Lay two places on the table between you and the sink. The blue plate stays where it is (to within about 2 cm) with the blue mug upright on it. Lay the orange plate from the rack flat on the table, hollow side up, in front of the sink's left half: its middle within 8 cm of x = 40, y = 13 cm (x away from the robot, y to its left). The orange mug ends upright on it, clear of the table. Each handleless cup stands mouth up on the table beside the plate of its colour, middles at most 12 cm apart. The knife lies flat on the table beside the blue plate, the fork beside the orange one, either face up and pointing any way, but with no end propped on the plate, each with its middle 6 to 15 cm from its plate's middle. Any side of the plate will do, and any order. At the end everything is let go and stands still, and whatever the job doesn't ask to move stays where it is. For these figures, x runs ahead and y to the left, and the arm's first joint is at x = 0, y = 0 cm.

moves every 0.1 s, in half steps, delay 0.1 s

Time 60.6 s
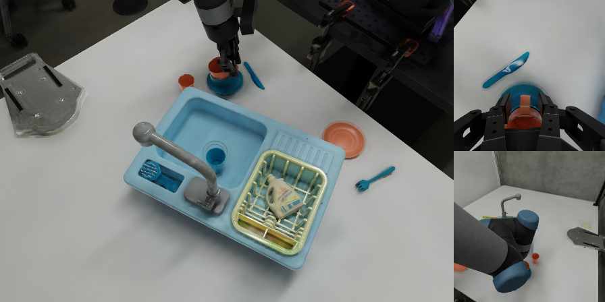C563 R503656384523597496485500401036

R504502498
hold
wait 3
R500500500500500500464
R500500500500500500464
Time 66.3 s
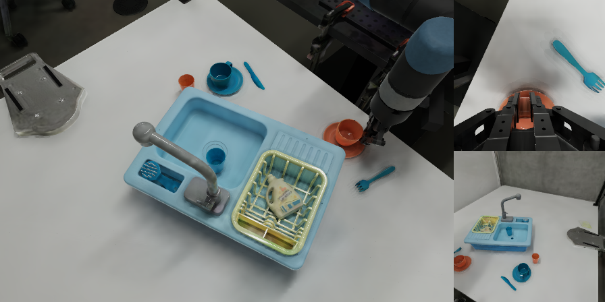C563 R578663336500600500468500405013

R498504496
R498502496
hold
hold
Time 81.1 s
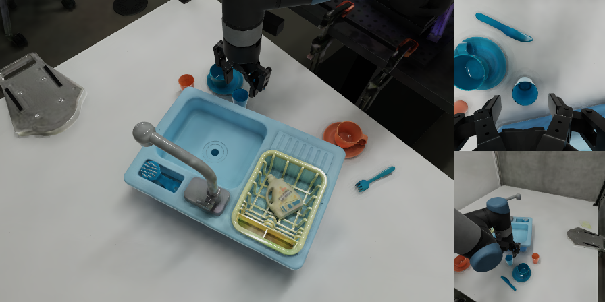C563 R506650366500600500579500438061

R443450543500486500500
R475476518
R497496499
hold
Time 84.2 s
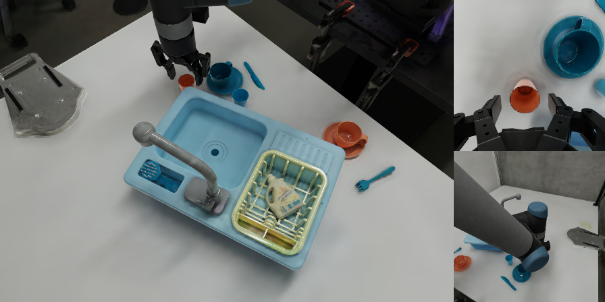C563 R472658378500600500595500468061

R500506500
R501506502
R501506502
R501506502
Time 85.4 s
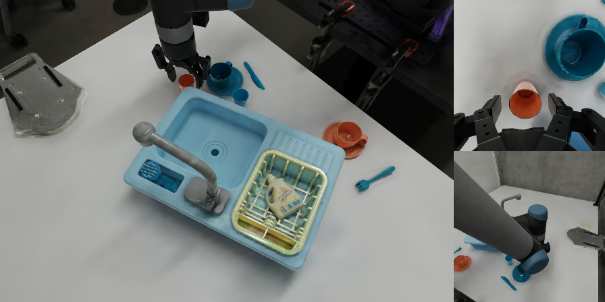C563 R472661378500600500595500468061

hold
R502500499500500500460
R502500499500500500460
R500500500500500500460
R500498500500500500460
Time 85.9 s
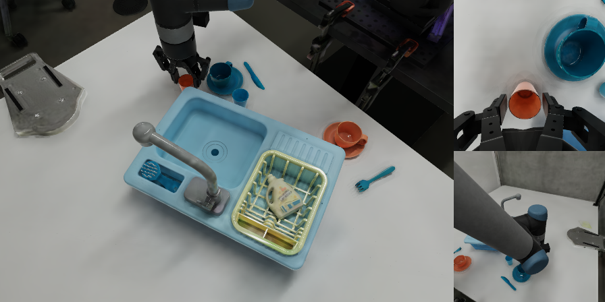C563 R472661378500600500595500468042

R500498500500500500462
R500498500500500500462
R500498500500500500462
hold
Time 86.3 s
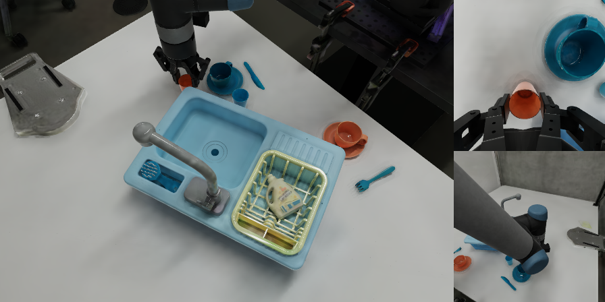C563 R472661378500600500595500468038

R500488500
R500480500
R500462500
R500448500
R525420498
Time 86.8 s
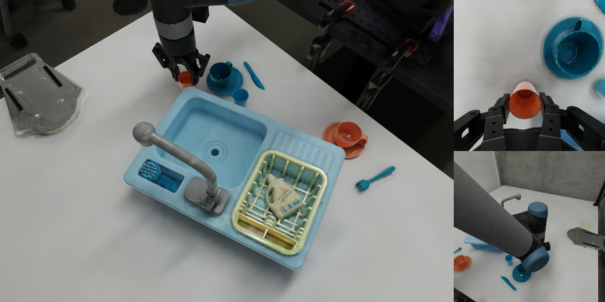C563 R472656378500600500595500468038

R549400498
R582400497
R596414494
R608424491
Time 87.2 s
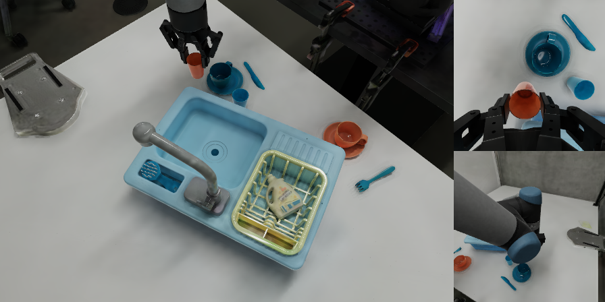C563 R482640378500600500595500468038

R608424491
R567452494
R527480497
hold
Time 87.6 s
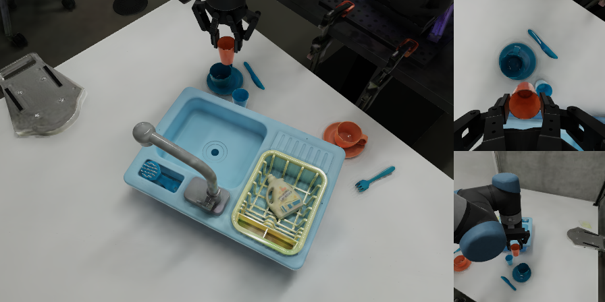C563 R498629377500600500595500468038

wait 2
R517516479
R561556431
R627602378
R687628355
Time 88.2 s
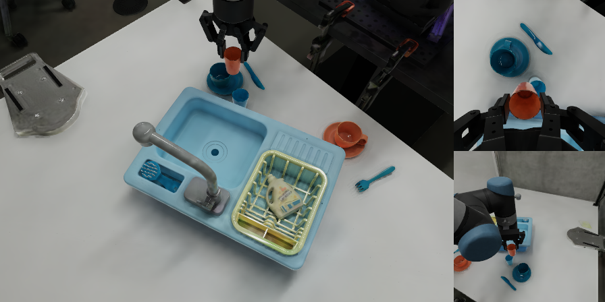C563 R505635369500600500595500468038

R720624369
R706598408
R647560448
R568526481
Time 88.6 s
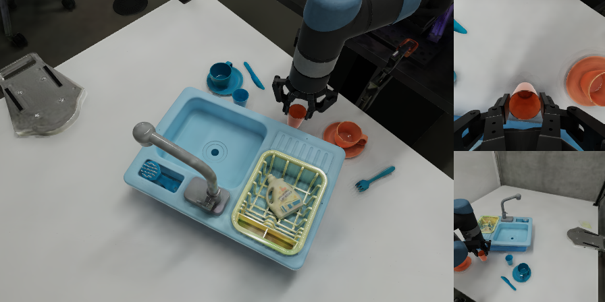C563 R541655348500600499595500468038

R518508496
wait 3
R501504502
R501506502
R498506501
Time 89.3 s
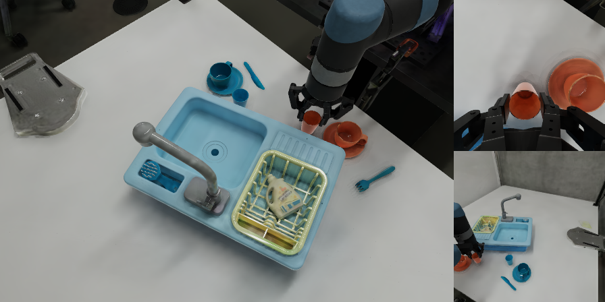C563 R547657346500600500595500468038

R498506501
R498506501
R500506500
R500506500
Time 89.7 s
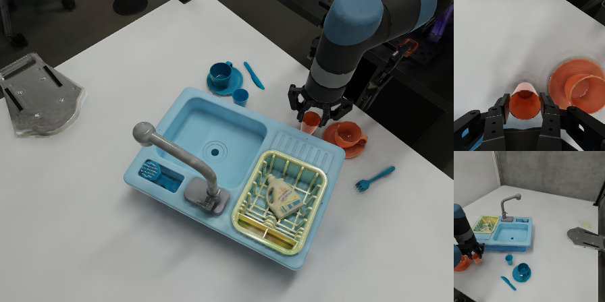C563 R547659346500600500595500468038

R498506501
R498506501
R498506501
R498506501
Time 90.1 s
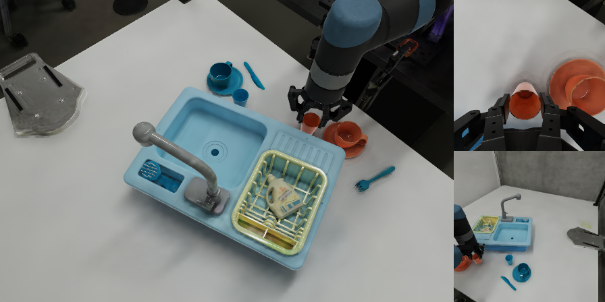C563 R547660346500600500595500468038

R498504501
hold
hold
hold
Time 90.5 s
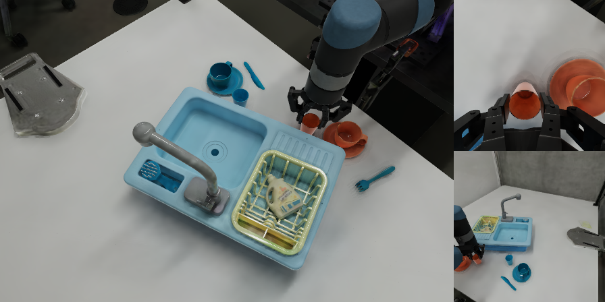C563 R547660346500600500595500468038

hold
R500500500500500500540
R500500500500500500540
R500498500500500500540
R500498500500500500540
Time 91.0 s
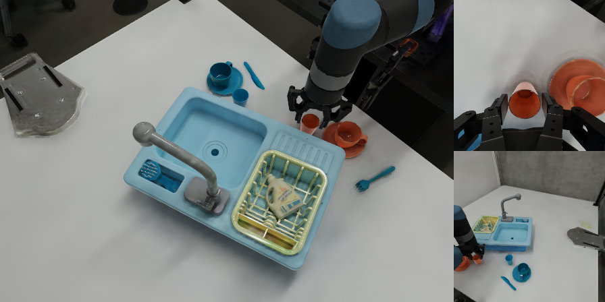C563 R547660346500600500595500468051

R500494500500500500529
R500492500500500500518
R500478500500500500506
R500466500
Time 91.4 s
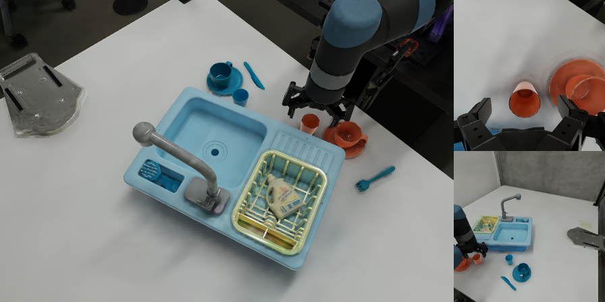C563 R547659346500600500595500468085

R498444501
R498430501
R497406499
R499392498
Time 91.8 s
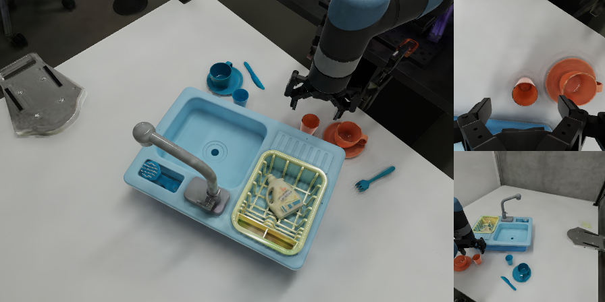C563 R547649347501600500595499468085

R497390499
R499396498
R499438498
R499472498
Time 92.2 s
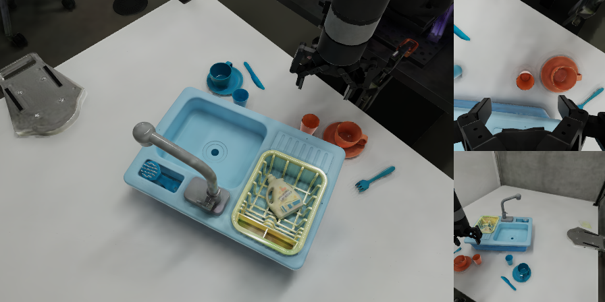C563 R547631347500600500595500468085

hold
hold
hold
hold
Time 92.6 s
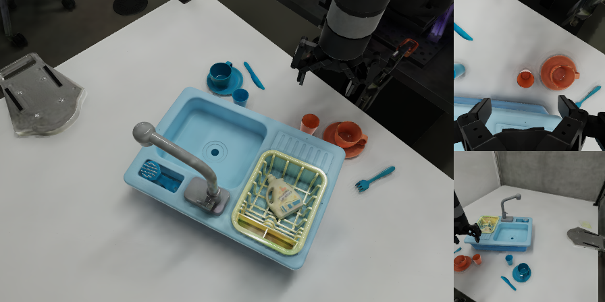C563 R547629347500600500595500468085

hold
hold
hold
hold
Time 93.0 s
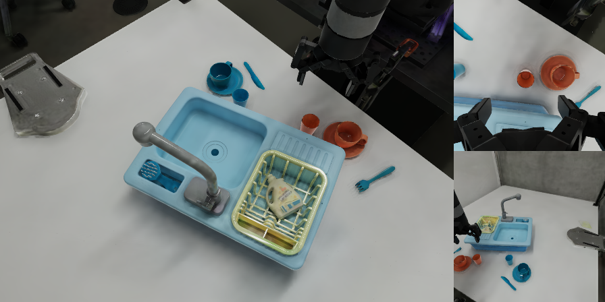C563 R547629347500600500595500468085

hold
hold
hold
hold
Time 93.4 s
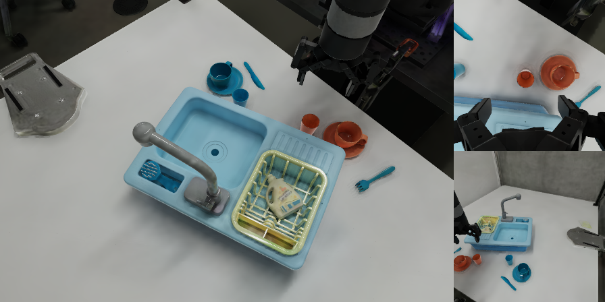C563 R547629346500600500595500468085

done
